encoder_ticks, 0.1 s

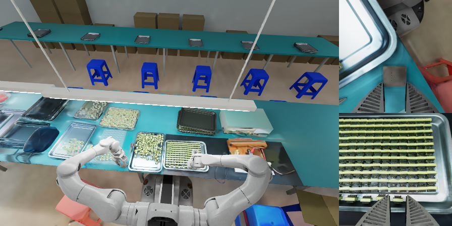R joints 53 -51 -157 -139 154 -3 -48, 420 -192 73, 31 0 -95, 0 -100 0, 31. L joints -51 75 162 -106 1 -7 -60, 410 407 18, 0 0 -100, -86 52 0, 42. Camera -93 -12 1260, 68 3 -74, 7 -100 3
2653,1470,258,464,3805,2014,1496,31,1468,2897,3893,844,2054,1968,1363,42

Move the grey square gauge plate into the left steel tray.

2662,1481,252,465,3812,2015,1503,30,1464,2899,3893,849,2054,1959,1361,35
